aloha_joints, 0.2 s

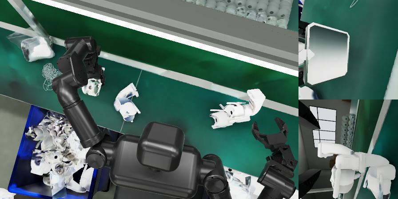R joints 49 -28 -81 -140 121 -42 -44, 295 -457 270, 89 33 -32, -36 93 -4, 94. L joints 52 146 10 -74 159 68 14, 368 403 56, -29 1 -96, 10 -99 -4, 56. Camera 3 24 1422, 23 5 -97, 19 -98 0
[0.915, 2.552, 0.167, -1.291, 2.775, 1.186, 0.246, 0.60, 0.858, -0.484, -1.421, -2.435, 2.114, -0.735, -0.762, 1.00]

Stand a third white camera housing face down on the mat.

[0.752, 2.515, 0.237, -1.445, 2.693, 1.224, 0.226, 0.17, 0.858, -0.484, -1.421, -2.435, 2.114, -0.735, -0.762, 1.00]
